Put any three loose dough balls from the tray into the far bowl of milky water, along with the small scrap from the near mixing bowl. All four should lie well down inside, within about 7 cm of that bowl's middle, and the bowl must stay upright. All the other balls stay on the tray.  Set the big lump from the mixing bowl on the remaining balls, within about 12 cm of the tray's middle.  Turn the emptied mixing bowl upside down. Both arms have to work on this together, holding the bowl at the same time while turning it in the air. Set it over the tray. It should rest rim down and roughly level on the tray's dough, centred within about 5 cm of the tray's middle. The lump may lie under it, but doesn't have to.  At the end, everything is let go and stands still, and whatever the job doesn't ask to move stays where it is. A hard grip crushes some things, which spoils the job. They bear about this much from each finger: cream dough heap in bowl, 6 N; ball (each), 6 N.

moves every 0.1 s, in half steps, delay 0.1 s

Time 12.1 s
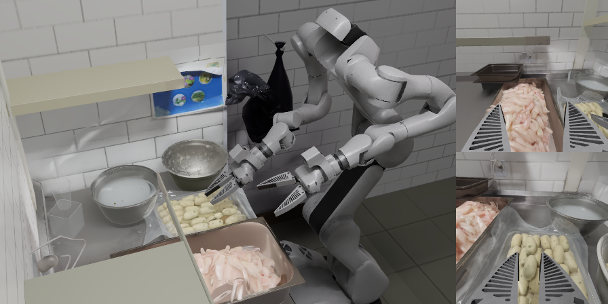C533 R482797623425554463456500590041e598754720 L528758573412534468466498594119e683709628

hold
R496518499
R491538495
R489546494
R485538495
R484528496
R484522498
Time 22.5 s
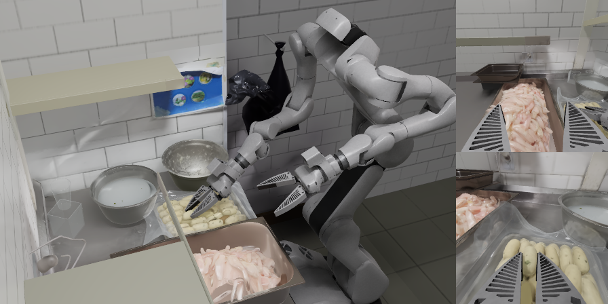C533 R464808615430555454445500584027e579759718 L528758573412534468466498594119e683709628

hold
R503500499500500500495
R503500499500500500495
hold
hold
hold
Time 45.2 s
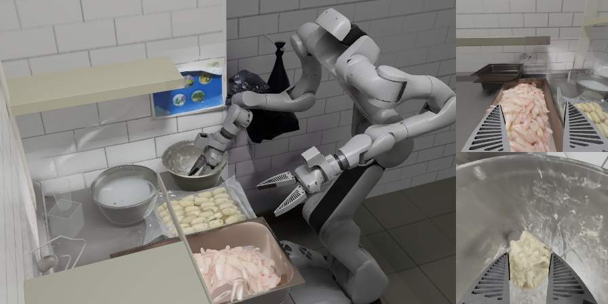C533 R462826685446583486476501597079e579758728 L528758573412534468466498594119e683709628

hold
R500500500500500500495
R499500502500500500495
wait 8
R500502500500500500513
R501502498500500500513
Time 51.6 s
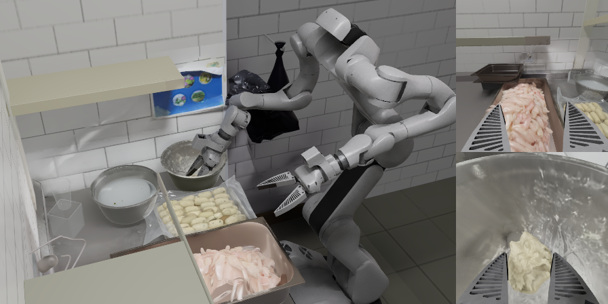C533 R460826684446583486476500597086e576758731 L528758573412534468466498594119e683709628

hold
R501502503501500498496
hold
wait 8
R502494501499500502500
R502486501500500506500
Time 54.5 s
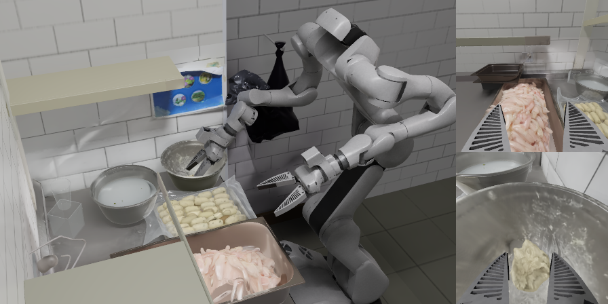C533 R460818685438577486477500597083e581756735 L528758573412534468466498594119e683709628

R480520497501504485500
R480520497501504485500
R483518494500504487500
R488516491500504489500
R492512493
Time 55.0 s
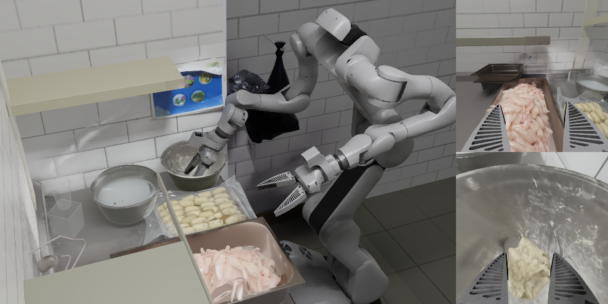C533 R458824685447584490480500598086e573758727 L528758573412534468466498594119e683709628

R495510492e492500505
R498504495500500500495e496498511
R499502496500500500495
R499500496
R500500494
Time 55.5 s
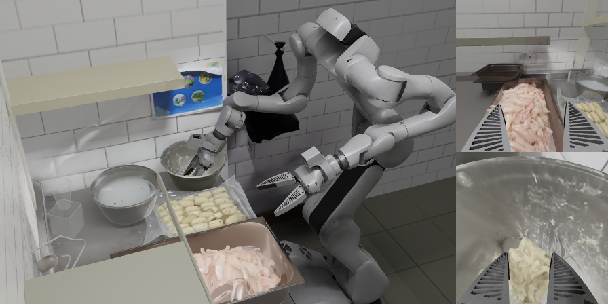C533 R457826685448585491482499598081e570759726 L528758573412534468466498594119e683709628

R500500494
R500500494
R506500496
R509500499
R516500502
R523502502
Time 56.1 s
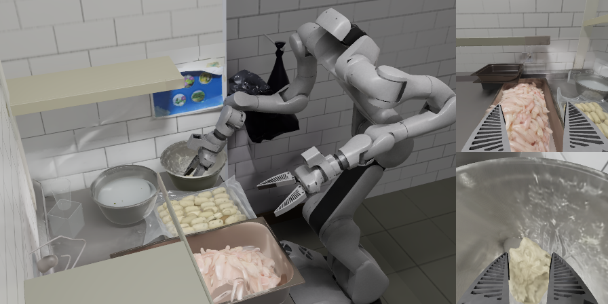C533 R458826684448585490481500598081e571758726 L528758573412534468466498594119e683709628

R525502503
R523502502
R516504502
R508504501
R506502500
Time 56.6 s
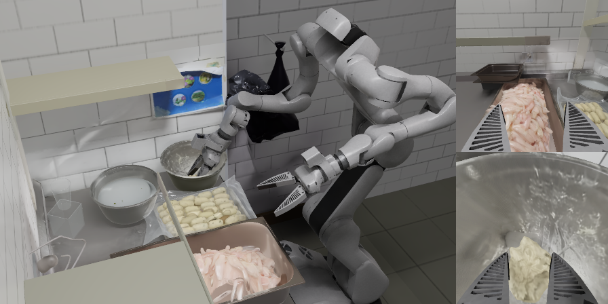C533 R461826685448585490481500598081e574758727 L528758573412534468466498594119e683709628

R504502499
R504502499
R504502501
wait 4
R500500500500500500507
R500500500500500500507
R500500500500500500505
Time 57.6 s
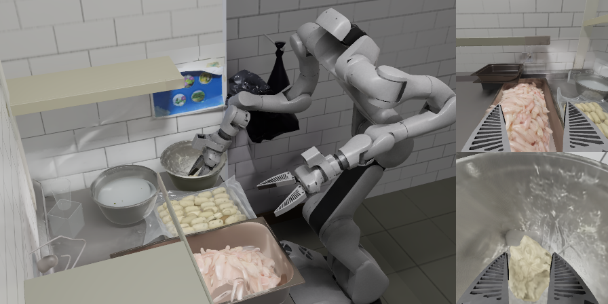C533 R462826685448585490481500598085e575758727 L528758573412534468466498594119e683709628

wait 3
R496500499
R491502497
R489502496
R491500497
R494502498
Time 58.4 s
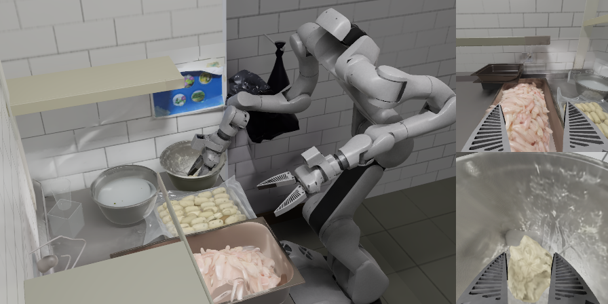C533 R461827684448585490481500598088e574758727 L528758573412534468466498594119e683709628

R496502499
hold
hold
hold
hold
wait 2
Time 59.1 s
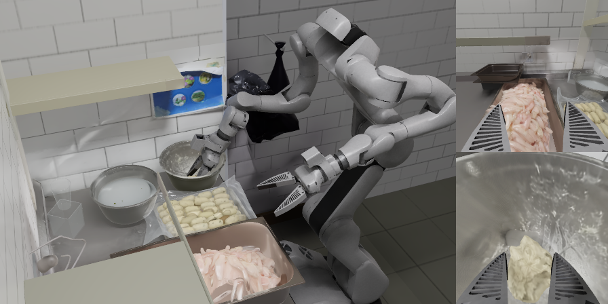C533 R461827684448585490481500598088e574758727 L528758573412534468466498594119e683709628

hold
R499500502
R499496502
R499498502500500500495
R500498500500498500495
R499498502500500500493
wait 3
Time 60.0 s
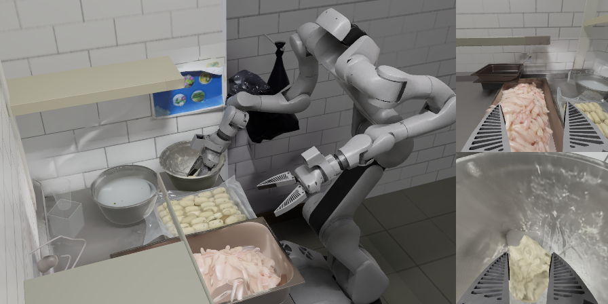C533 R461826684448585490481500598081e574758727 L528758573412534468466498594119e683709628

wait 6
R498498499500500500505
R498498499500500500505
hold
hold
hold
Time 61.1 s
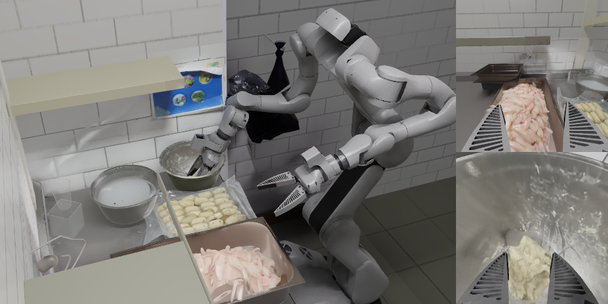C533 R461826684448585490481500598084e574758726 L528758573412534468466498594119e683709628

hold
R500500500500500500495
R500500500500500500495
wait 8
R500502500500500500505
R500502500500500500505
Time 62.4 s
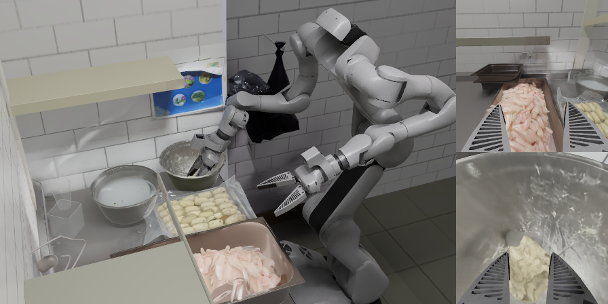C533 R461826684448585490481500598080e573758726 L528758573412534468466498594119e683709628

R500502500500500500496
R500502500500500500495
hold
hold
hold
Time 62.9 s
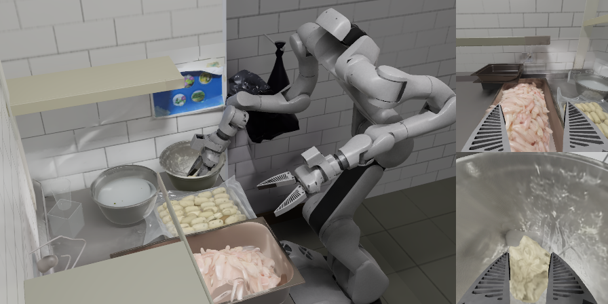C533 R461826684448585490481500598078e573758727 L528758573412534468466498594119e683709628

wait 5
R500500500500500500505
R500500500500500500505
hold
hold
hold
hold
R500500500500500500495
R500500500500500500495
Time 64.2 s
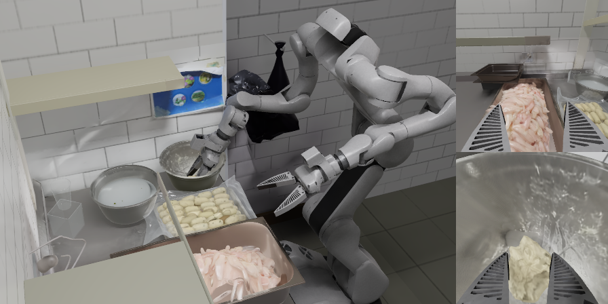C533 R460826684448585490481500598081e573758727 L528758573412534468466498594119e683709628

R500500500500500500495
hold
hold
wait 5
R500500500500500500505
R500500500500500500505
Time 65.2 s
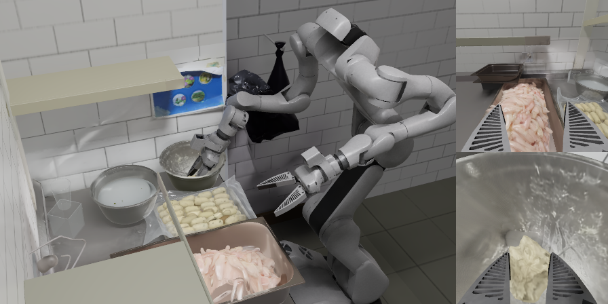C533 R460826684448585490481500598077e573758727 L528758573412534468466498594119e683709628

hold
hold
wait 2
R500500500500500500495
R500500500500500500495
R500500500500500500495
